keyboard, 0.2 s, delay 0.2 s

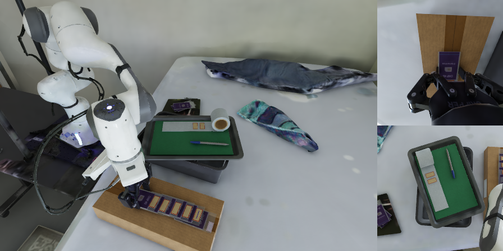R -147 624 395, 7 100 -2, 35 -1 94, 61. Camera 714, 0 64 77, 100 0 0

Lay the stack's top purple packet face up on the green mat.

> x1
